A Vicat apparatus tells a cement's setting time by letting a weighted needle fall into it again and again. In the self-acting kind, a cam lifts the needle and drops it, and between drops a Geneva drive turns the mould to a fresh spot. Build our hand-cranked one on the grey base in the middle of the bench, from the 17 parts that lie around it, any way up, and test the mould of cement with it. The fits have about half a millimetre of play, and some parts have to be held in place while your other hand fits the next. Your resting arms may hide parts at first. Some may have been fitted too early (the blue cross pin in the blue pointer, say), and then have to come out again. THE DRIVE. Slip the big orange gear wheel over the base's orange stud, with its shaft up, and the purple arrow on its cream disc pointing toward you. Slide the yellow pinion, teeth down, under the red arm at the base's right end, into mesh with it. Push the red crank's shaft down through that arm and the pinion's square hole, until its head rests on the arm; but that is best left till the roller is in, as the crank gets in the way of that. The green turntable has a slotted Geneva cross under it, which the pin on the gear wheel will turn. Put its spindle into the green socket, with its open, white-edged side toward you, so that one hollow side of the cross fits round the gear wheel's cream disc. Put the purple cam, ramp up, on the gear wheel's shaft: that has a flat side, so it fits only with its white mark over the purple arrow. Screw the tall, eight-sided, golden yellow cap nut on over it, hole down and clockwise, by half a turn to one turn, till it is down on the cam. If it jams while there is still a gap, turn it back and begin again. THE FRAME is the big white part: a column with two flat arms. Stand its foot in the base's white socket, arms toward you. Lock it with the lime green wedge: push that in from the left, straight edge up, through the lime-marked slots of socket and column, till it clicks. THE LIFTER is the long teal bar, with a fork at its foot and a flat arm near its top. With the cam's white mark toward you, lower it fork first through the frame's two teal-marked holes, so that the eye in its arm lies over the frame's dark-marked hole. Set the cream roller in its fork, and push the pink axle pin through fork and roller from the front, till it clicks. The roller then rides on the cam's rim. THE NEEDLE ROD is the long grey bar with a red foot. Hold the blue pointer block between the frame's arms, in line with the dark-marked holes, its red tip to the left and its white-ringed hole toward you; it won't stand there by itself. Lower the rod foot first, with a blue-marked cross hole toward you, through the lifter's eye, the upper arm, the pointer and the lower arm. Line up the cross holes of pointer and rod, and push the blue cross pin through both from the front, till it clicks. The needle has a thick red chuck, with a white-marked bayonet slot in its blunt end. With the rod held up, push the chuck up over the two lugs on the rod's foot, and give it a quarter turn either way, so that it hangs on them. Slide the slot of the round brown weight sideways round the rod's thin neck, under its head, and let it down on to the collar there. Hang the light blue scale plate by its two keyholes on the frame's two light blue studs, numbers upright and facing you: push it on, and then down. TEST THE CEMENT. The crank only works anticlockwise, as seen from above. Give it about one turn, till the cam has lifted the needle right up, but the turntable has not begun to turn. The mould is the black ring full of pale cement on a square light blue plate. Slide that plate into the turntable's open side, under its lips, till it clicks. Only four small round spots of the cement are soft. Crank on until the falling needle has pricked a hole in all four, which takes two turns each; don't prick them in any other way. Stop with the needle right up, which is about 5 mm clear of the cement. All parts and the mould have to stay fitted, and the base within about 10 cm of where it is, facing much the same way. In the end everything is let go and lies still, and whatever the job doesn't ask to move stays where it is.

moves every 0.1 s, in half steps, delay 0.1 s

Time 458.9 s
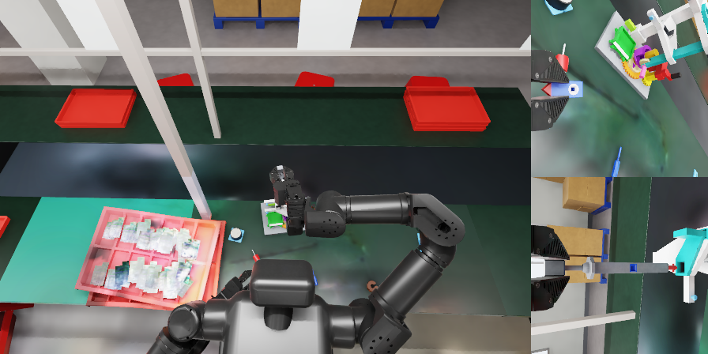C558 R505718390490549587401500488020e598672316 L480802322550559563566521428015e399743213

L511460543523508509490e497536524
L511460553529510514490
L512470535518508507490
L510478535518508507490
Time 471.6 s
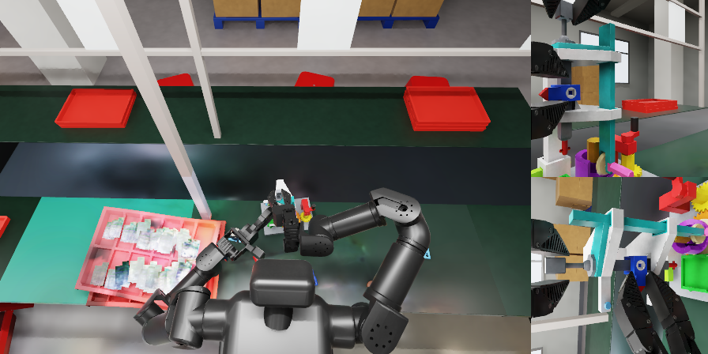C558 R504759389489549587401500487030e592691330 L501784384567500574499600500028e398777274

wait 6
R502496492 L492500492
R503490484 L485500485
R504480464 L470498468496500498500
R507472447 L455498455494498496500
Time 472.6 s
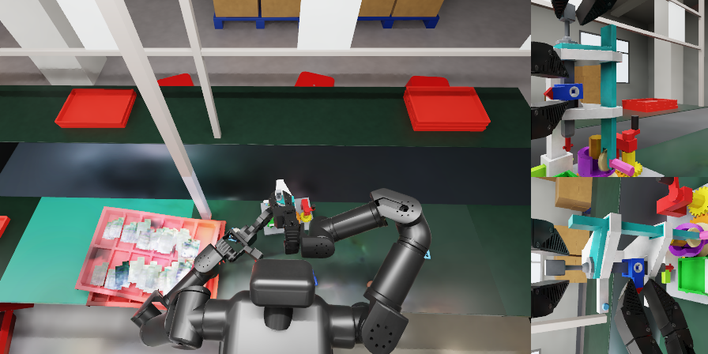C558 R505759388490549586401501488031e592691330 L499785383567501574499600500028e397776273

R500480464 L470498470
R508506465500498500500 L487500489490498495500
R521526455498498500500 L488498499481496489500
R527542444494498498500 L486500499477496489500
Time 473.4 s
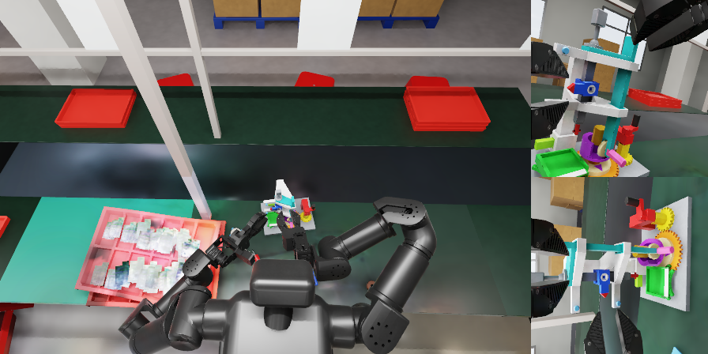C558 R513765368489551585401501486031e598696328 L490786377564511576512596476028e391771265

R518532467 L492496500488498493500
R522536459498498500500 L490500499481496491500
R529552444492498498500 L488498499479494489500
R518530467 L494498498488496493500
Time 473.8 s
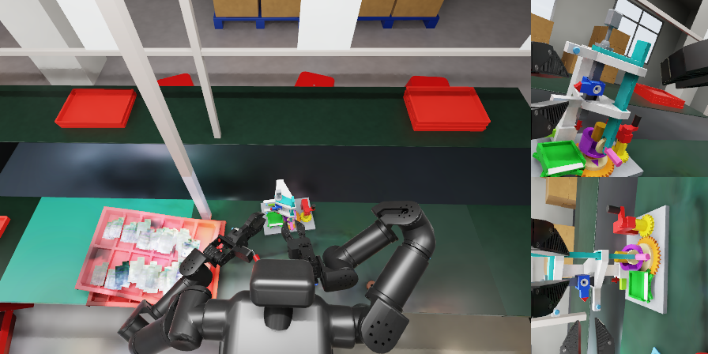C558 R517772360488553584401501485031e600701328 L488786377563517576518592465028e391771263

R518532467 L494498500488498493500
R523538457498500500500 L490500499481496489500
R531554444492500498500 L486498501479494489500
R518534465494500500500 L494498498488498495500
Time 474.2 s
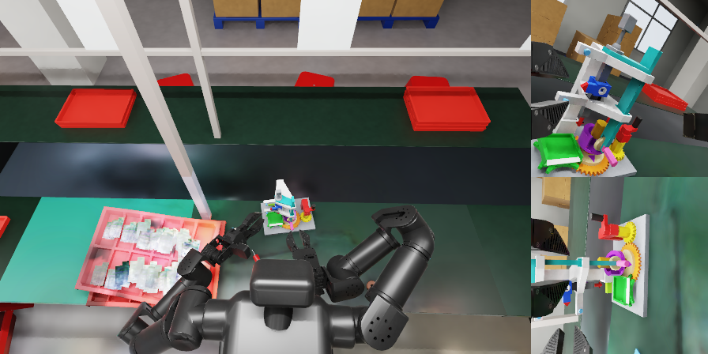C558 R521778353488554583401501485031e602707327 L486786377562521576524587456028e392772262

R518532467496500500500 L494496500488498493500
R523538457496498500500 L490500499479496489500
R531550446492500498500 L488498501479494489500
R520532467 L494496500490496493500
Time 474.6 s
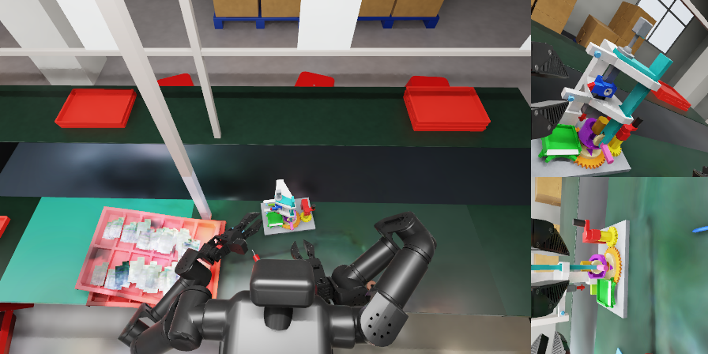C558 R526786344487556582401501484031e606715324 L483787377561528574532577445028e392772261

R518532467e530540468 L494496498488498493500
R524538459498498500500e541550453 L490500497479496489500
R531550448494500498500 L486496501479494489500
R520532467 L494496500490498493500
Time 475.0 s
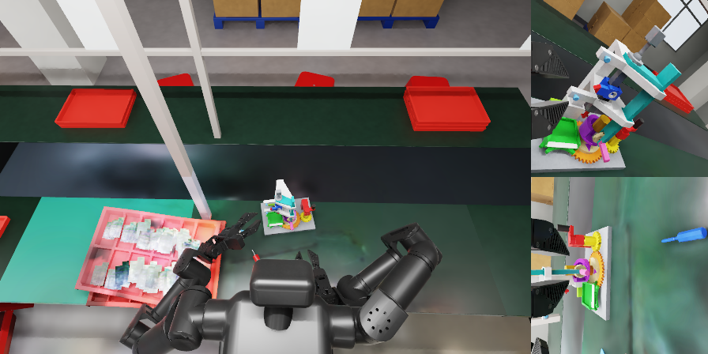C558 R529791338487558581401500484031e611723319 L482788376561532572537569438028e394773260

R520532467496500498500e533528454 L494494500490498493500
R523538457496498500500e546534433 L490500499481496489500
R533550448494502500500 L488496501479494489500
R522532467 L494494502488496493500
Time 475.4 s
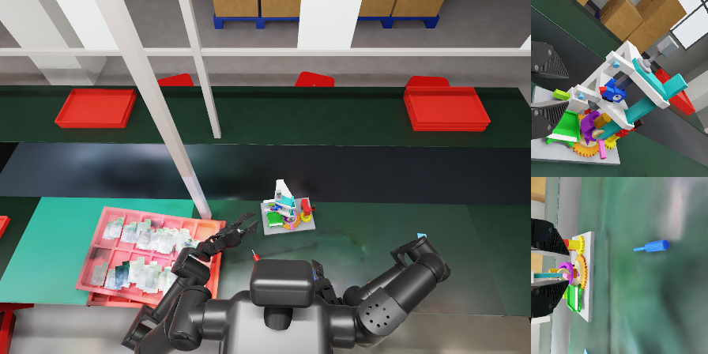C558 R534798330486560579402501482031e618729310 L480788376561537570543558431028e395774259

R520532465496500498500e527516448 L494492502490498493500
R521536457496498500500e534516432 L490498499481496489500
R533548448494500498500 L486494501479494489500
R522532467 L494492502490498493500
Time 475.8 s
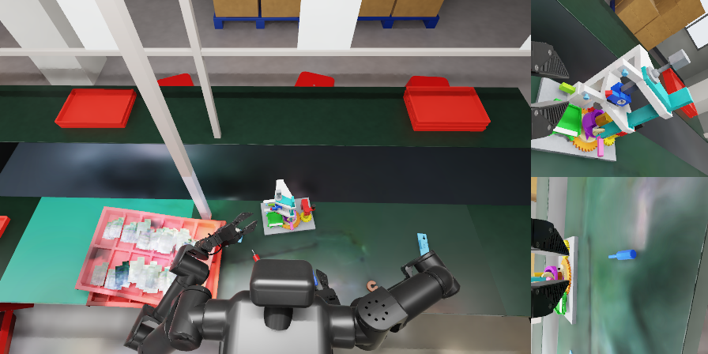C558 R539807321486562578402500482031e623733298 L477789376562543566550544425028e397776260

R518528471e517506457 L494492502492498494500
R516528469498500500500e519506449 L494498500486496493500
R522532467 L494494502488496493500
R514524473 L496492500492498492500
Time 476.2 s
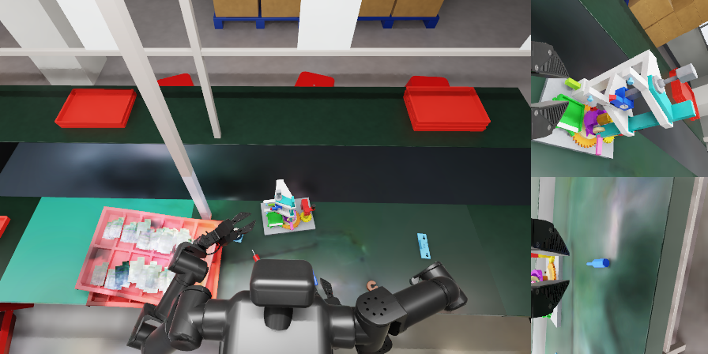C558 R543813314487563576402501482031e626735290 L476789376562546563553534423028e398777261

R511518477498500500500 L496494500492498494500
R509516481e510496473 L496496500494498496500
R506508492e510494473 L494494500487498491500
R504502498 L490498499477496487500
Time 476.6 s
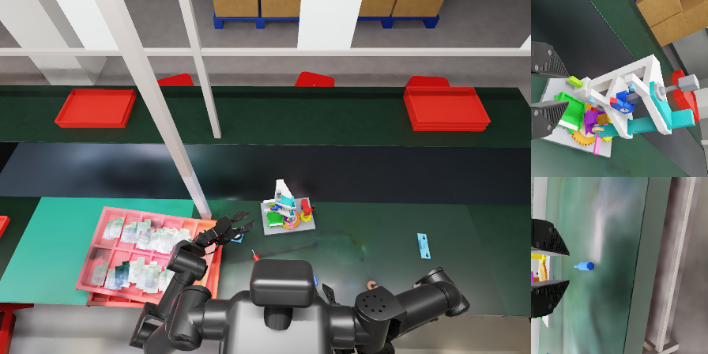C558 R545816310487564576402501482031e627736286 L475789375563548561556526421028e400778263

L486496505479494489500
L488494505481494489500
L488496503479494487500
L486496503481496489500
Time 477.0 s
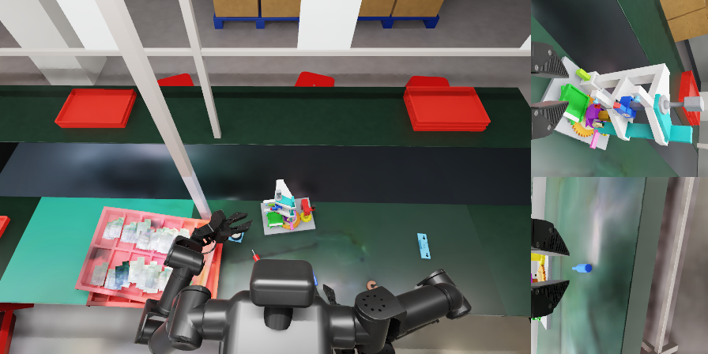C558 R545816310487564576402501482031e628736285 L472789375565553555560507421028e402780266

Re504494492 L492496502490498495500
Re504494492 L498496504
L502496500
L502496500
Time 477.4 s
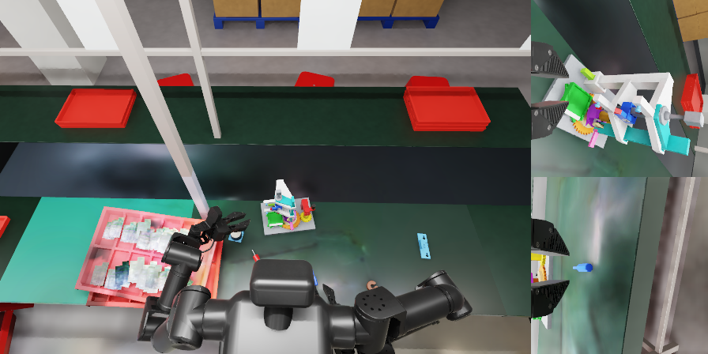C558 R545816310487564576402501482031e628736284 L471789376566554552562500422028e403780269

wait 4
R500506504
R498514508
R497528518
R495538524498498502500e487516521
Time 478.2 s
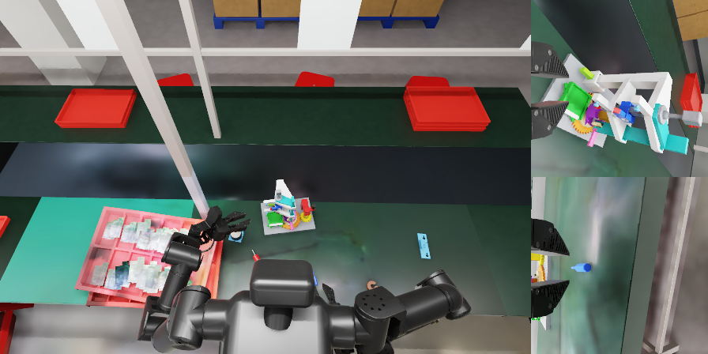C558 R545818311487564576402501482031e627737285 L471789375566554552562500421028e403781269

R496536526
R498530530
R494524528
R494520526
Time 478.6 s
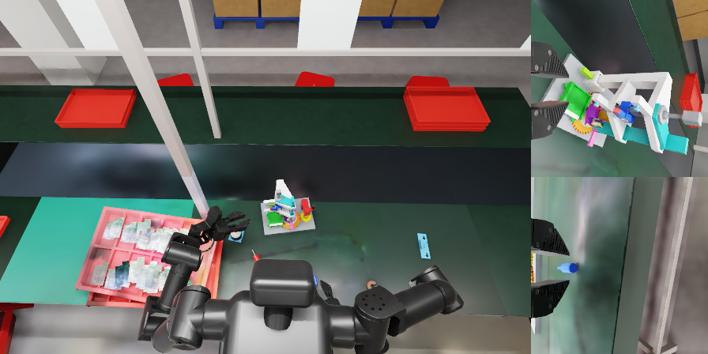C558 R544825316486565575402500482031e625739289 L471789375566554552562500421028e403781269

R497512514
R498504506
R500500502502500500469
R500500500500500500469
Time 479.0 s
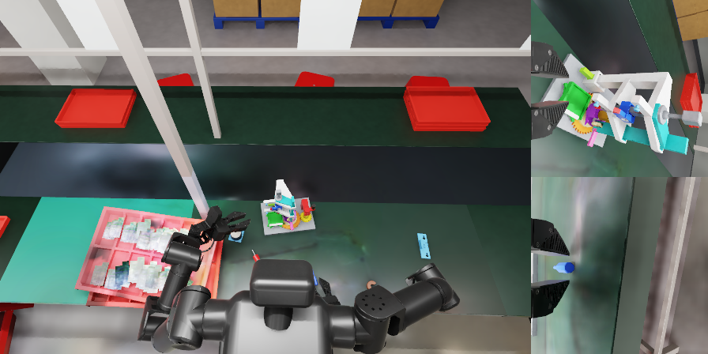C558 R544827318486564575402500482031e624741291 L471789375566554552562500421028e403781269

R500502500500500500478
R500502500500500500488
R500502500500500498488
R502502500500500498488
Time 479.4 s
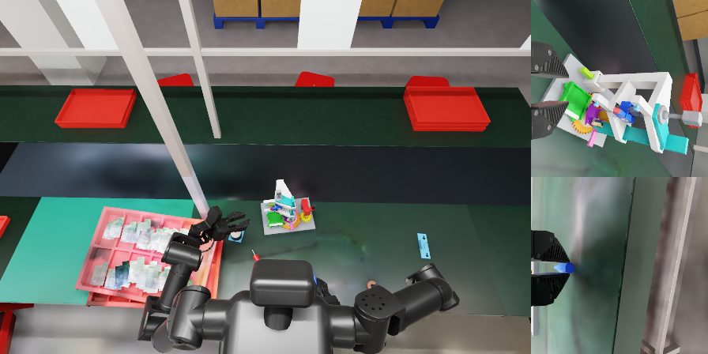C558 R543827319486564575402500482012e624741291 L471789375566554552562500421028e403781269

R502496498
R502490498
R500474500
R498460502
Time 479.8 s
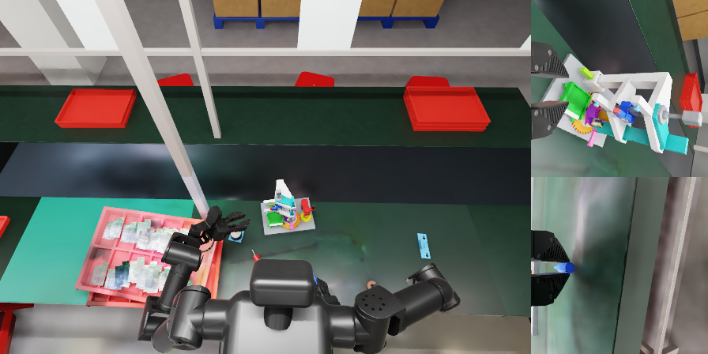C558 R544826318486565575402500481012e625740290 L471789375566554552562500421028e403781269

R500450504
R500444504
R500464504
R500486504
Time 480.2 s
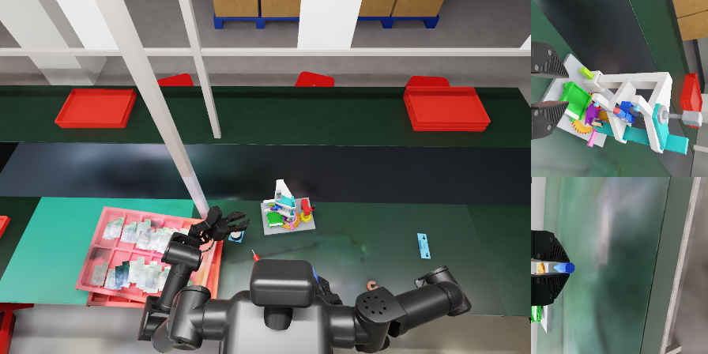C558 R544817318486565575402500481012e628734287 L471789375566554552562500421028e403781269

hold
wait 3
R493492510500500506490
R485486519499500510490
R476476537499502516490
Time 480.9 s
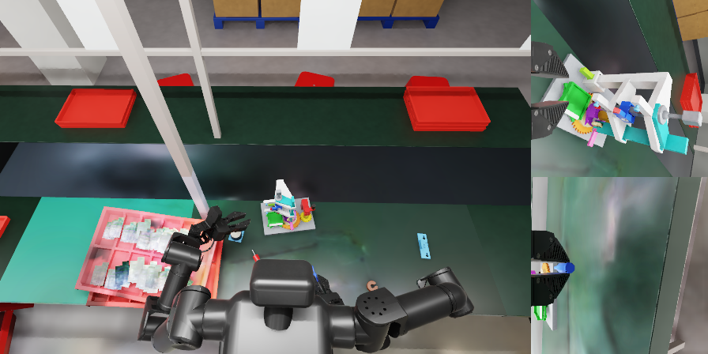C558 R542815320484564575402497481012e629733286 L471789375566554552562500421028e403781269

R467468552499504520490
R471468550501504518490
R469466550501502520490
R465466554499500522490
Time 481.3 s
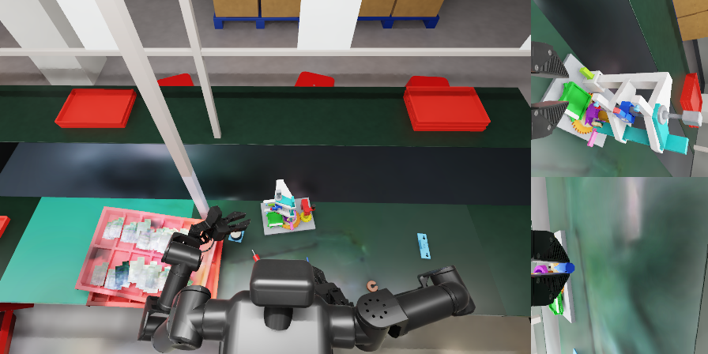C558 R537811327478563574402486483012e629730287 L471789375566554552562500421028e403781269

R465462560499502522490
R465460560499504522490
R461460558501502522490
R461462556501500522490
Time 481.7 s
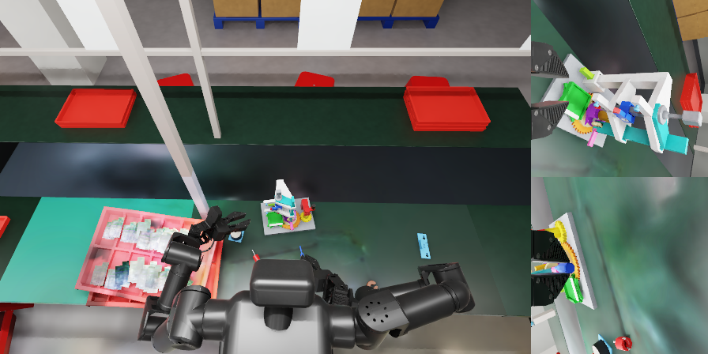C558 R529804339468560573406468485012e629728290 L471789375566554552562500421028e403781269

R463464556499502522490
R465462558499502522490
R463462556501500522490
R465462558501502522490
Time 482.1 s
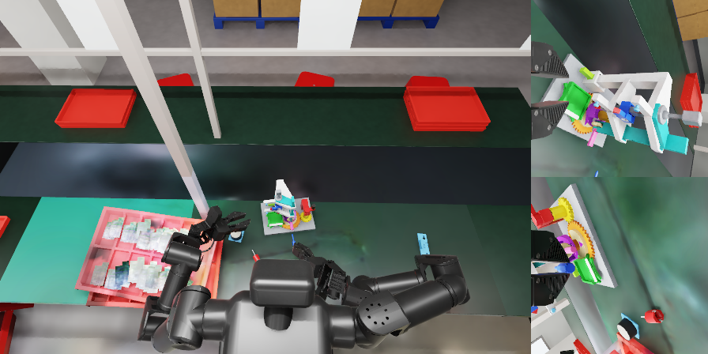C558 R522797349459555572413453487012e627727295 L471789375566554552562500421028e403781269

R463464556499502522490
R465466552499502520490
R478476535501500512490
R482482527501500510490
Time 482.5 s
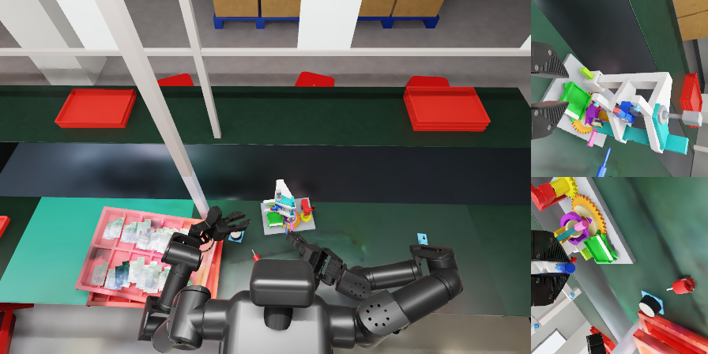C558 R515791359452550572421440489012e624726300 L471789375566554552562500421028e403781269

R482484527501502510490
R482482527501500510490
R485488521500500508490
R489488519500502506490
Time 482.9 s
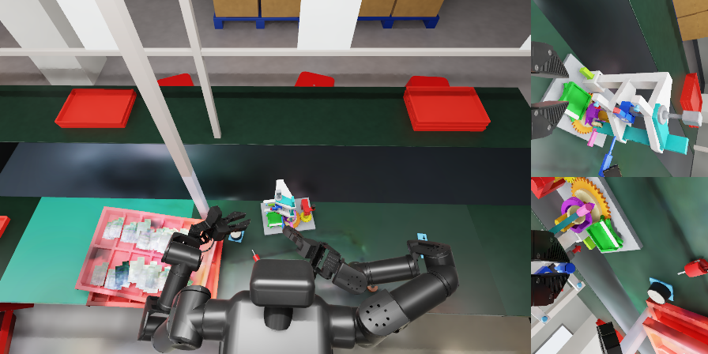C558 R512788364449546572425435489012e623726303 L471789375566554552562500421028e403781269

R489490513498500506490
R491492513
R493492514500500504490
R491490513500500506490
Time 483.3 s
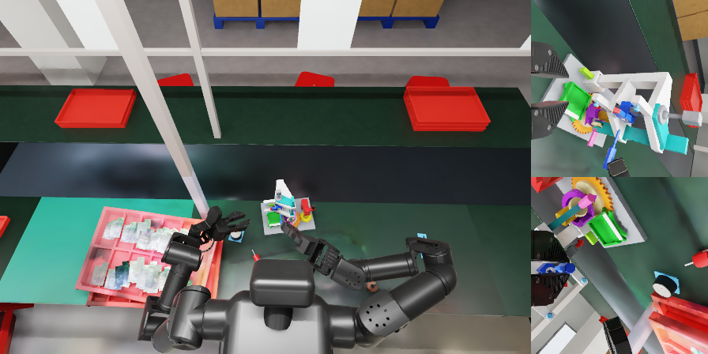C558 R510786367448545572427432490012e622725305 L471789375566554552562500421028e403781269

R493492512
R496496506
R498498504
hold
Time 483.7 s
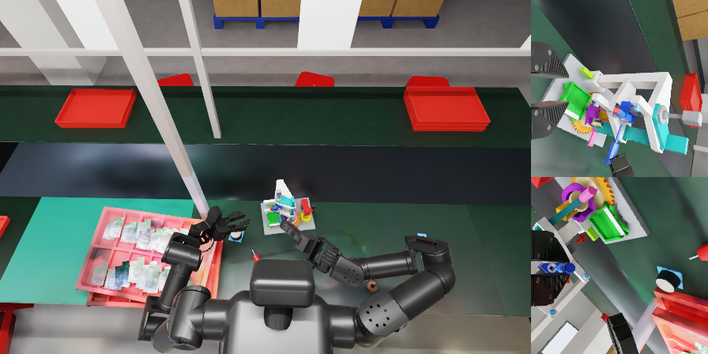C558 R509785368447544572429431490012e622725305 L471789375566554552562500421028e403781269

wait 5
R500498502502500498490
R500498504502502496490
R499498510
R497498514
R499498516
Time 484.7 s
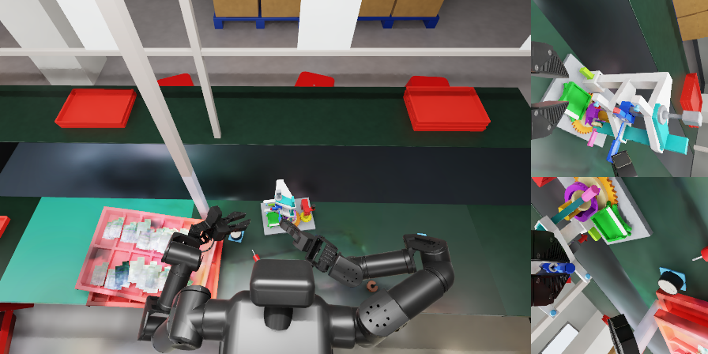C558 R509785370448544573428432490012e621725307 L471789375566554552562500421028e403781269

R499498514
R499498510
R499498510
R497498512
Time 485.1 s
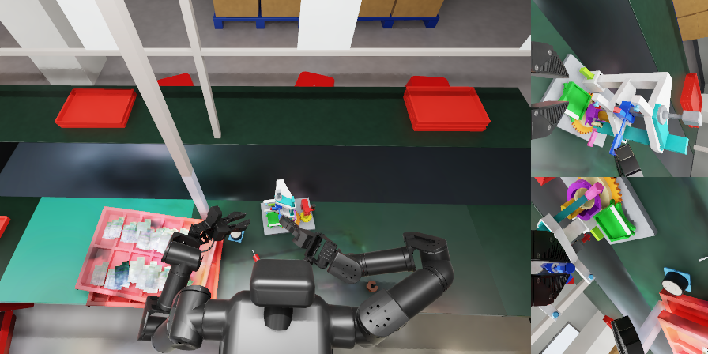C558 R508785373448544573428432490012e620725308 L471789375566554552562500421028e403781269

R499498510
R498498504
hold
hold
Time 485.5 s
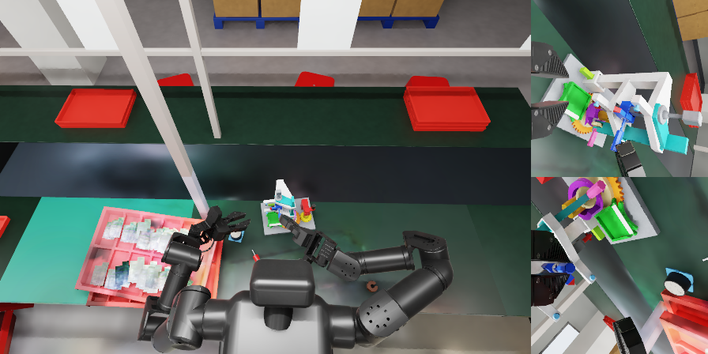C558 R508785374448544573427432490012e620724308 L471789375566554552562500421028e403781269

hold
R500494502498498504490
R500490502496498508490
R500490506
R499494510
R499496512
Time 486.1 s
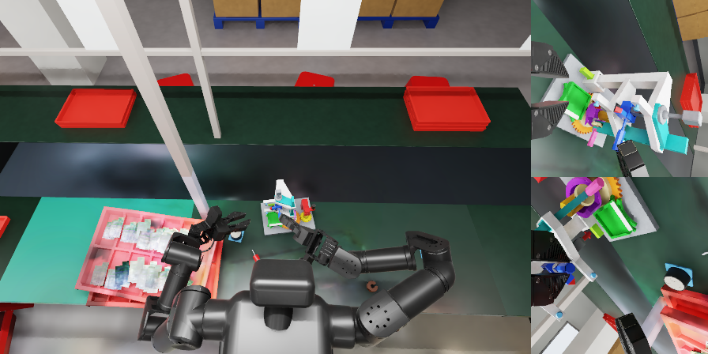C558 R508784375446544572430429491012e621724307 L471789375566554552562500421028e403781269

R499498510
R498498506
hold
hold
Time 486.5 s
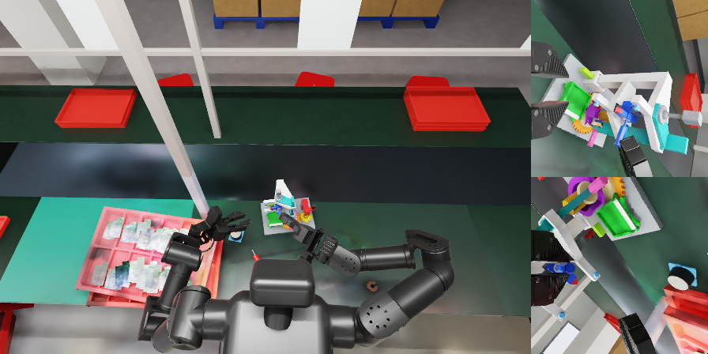C558 R508784376446544572430429491012e620724308 L471789375566554552562500421028e403781269

hold
R498498502502500496490
R498500504504500494490
R497500510
R497498514
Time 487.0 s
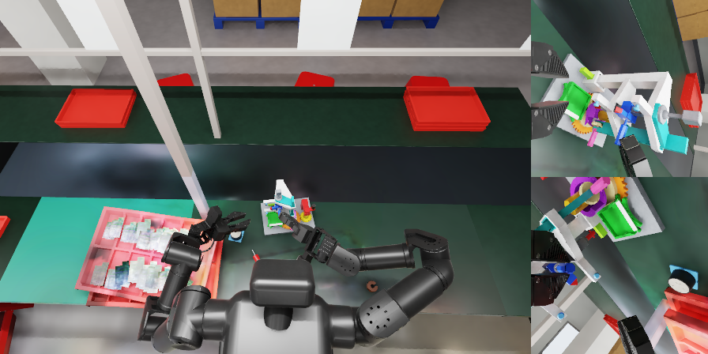C558 R508784377447544573428431490012e620723309 L471789375566554552562500421028e403781269

R497498514
R497498514
R498498508
hold
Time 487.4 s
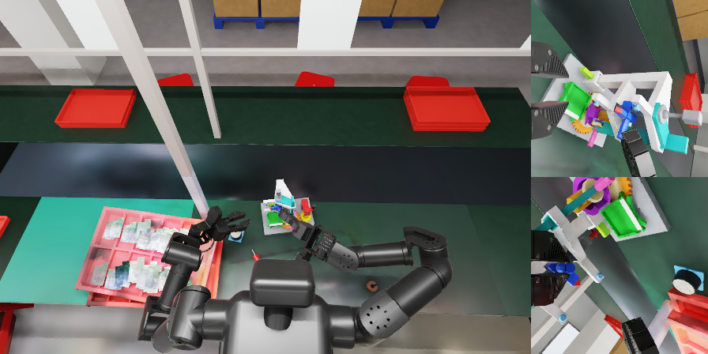C558 R508784380447544573428431490012e619723310 L471789375566554552562500421028e403781269

hold
hold
R500500502500500500514
R500500502500500500510
R500500500500500500507
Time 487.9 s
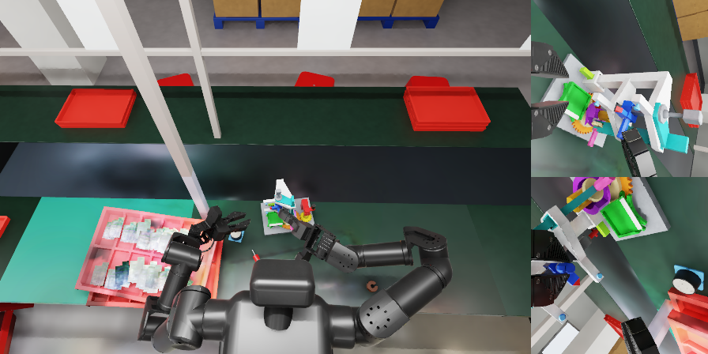C558 R507783380447544573428431489016e619723310 L471789375566554552562500421028e403781269

hold
hold
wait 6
R506496494
R511490485
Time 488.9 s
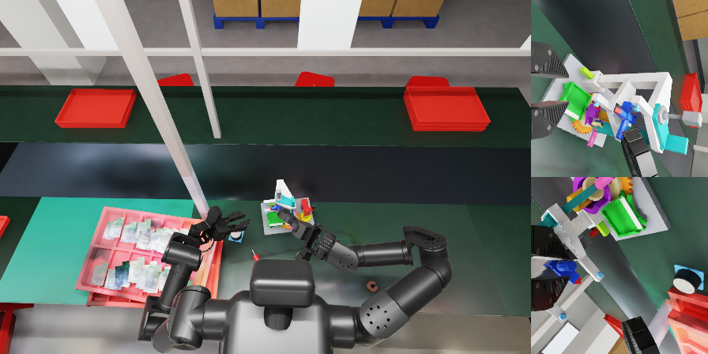C558 R507783380447544572428431490020e619723309 L471789375566554552562500421028e403781269

R524480469
R533472456
R547486455490504501500
R556502459482506503500
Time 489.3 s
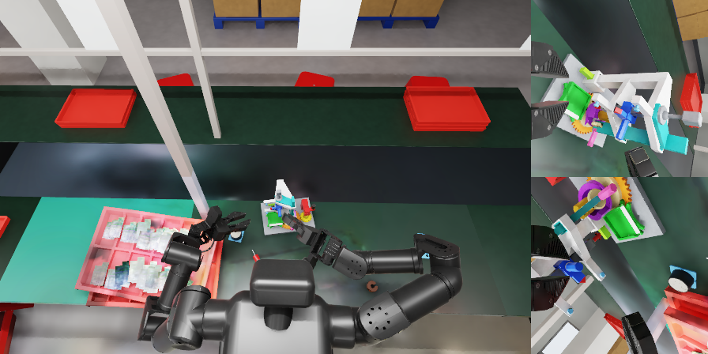C558 R513780372447545572428431491020e625721301 L471789375566554552562500421028e403781269

R550504471484506503500
R551510475482508505509
R554516471476508505508
R553516475478508505506
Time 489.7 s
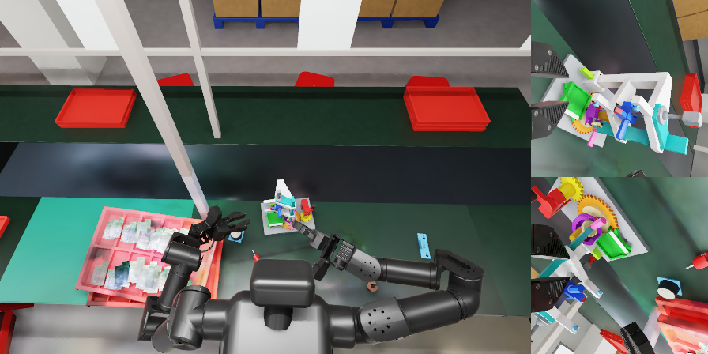C558 R522782366449553568430429502022e631719288 L471789375566554552562500421028e403781269

R553510481480508505510
R559516474476508505509
R557514483480510505507
R557516483480510505511
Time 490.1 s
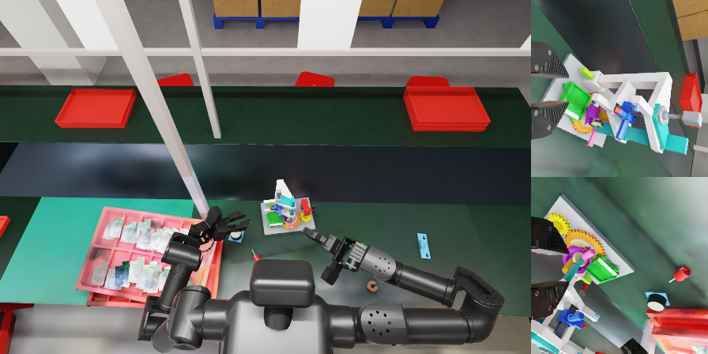C558 R533787358450563559433428519033e634718272 L471789375566554552562500421028e403781269

R561520474476508505509
R559516480478510503506
R557516483478510503510
R559520476476508505509
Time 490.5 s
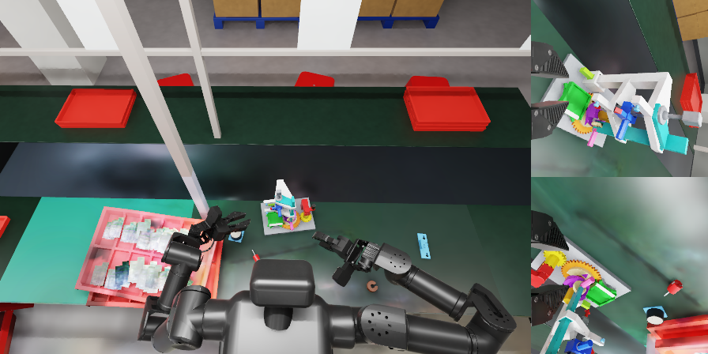C558 R545792352450572549438431538044e634718260 L471789375566554552562500421028e403781269

R557518481480508503507
R557518481478510503511
R558522472474510506509
R559520478478508503506
